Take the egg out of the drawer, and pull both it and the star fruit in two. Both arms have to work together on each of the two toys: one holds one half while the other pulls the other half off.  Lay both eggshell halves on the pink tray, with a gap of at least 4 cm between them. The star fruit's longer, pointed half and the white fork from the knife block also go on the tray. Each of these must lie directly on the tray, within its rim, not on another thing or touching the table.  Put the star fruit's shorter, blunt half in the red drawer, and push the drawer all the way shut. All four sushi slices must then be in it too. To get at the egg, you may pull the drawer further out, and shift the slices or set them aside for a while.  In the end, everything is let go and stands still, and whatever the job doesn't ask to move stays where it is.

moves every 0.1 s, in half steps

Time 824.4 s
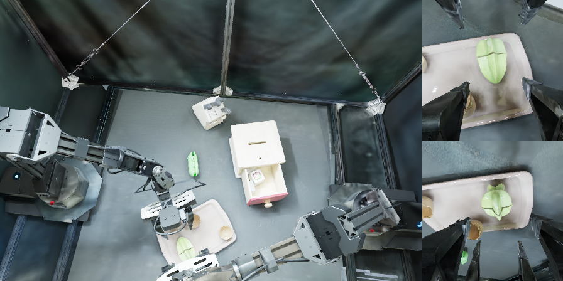C566 R487716257492597525407502464068 L479718273524573436407497462064

hold
R500524506500494500500 L507520488502494500500
R497540512500488500500 L509534474500490500500
R501536514500490500500 L505532474500490500500
R499532518 L499532472
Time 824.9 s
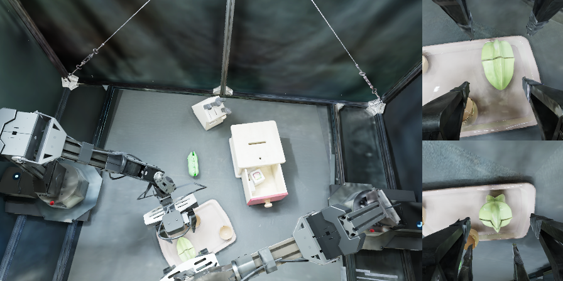C566 R486723256491597524409502458068 L482722271529573438410498457064

R497526520500498500500 L501530474
R499524522 L499532474500498502500
R499518522 L497524480
R499518522 L497518484
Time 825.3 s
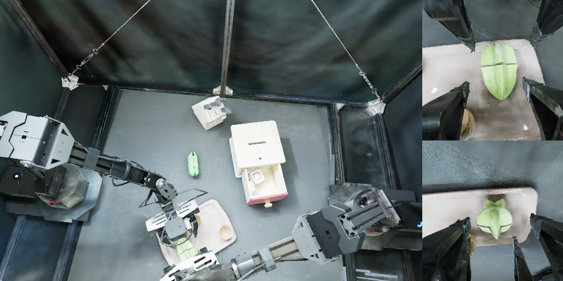C566 R486725257490597523410501457068 L483726268530573438411498455064

R499520520 L495516484
R501524520 L497516484
R501526520 L497516482
R501526522 L499516482
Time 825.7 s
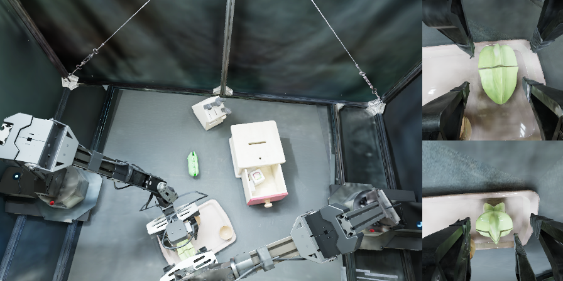C566 R485728257490597523410501457068 L483728266529573438411497454064

R503524522 L501512484
R503516520 L501506488
R503510518 L500502492
R503510516 L498500494
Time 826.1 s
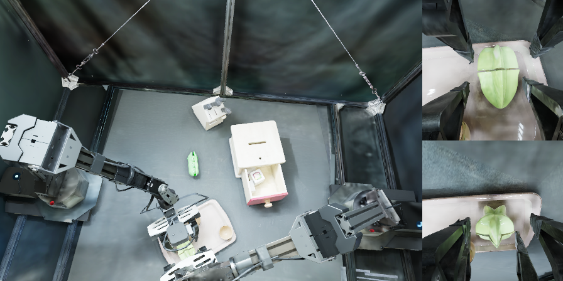C566 R485729258490597523410501457068 L484730265529573438411497454064

R503510516 L498500494
R503510516502502498460 L498500492502504500460
R501506514502502500460 L500500496502502500460
R502504510502500500460 L498502496500502500460
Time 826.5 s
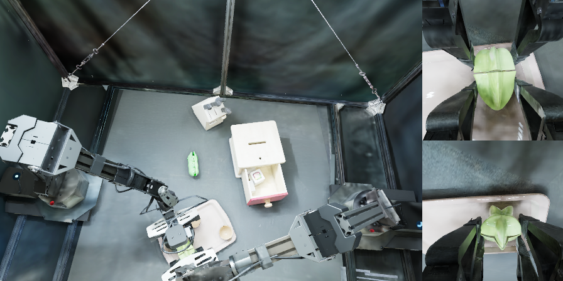C566 R486731259491597524410502457041 L483730264528573438410497457041

R496498506500500502460 L502500502500498500460
R496500506500500502461 L504498502500498500460
R496498506500502502461 L502500500500498500460
R496498504500500502461
R496498504
R496498506 L504500504
R496498506
R496496506
R496496506
R496498504
R496498506
R496498506
R496498506
R496498506
R496498504
R496498506
R496496506
R496498506
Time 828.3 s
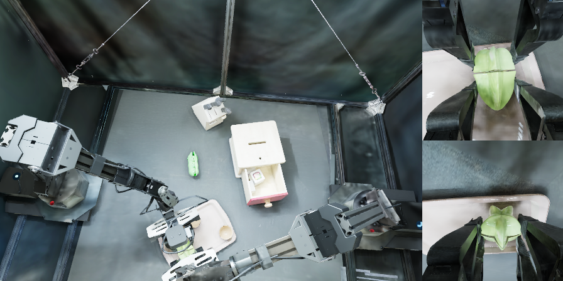C566 R486731259491597524410502457040 L483730264528573438410497457041

R496498504
R496498504
R498494500500508500490 L500496504500492500490
R498492496500514500490 L498494508500486500490
R496490494500518502490 L493492512500480500490
R497488488500518502490 L489490512500480500490
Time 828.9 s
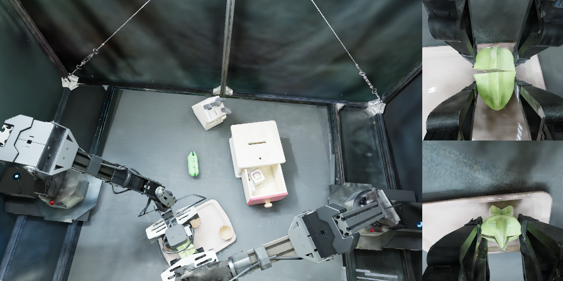C566 R487731260494597525407503464040 L483729265533573440413498450041

R503470480500514504490 L484488509500486500490
R509462472498506502490 L482484505498492500490
R512456464 L482486501
R508450466 L482488499
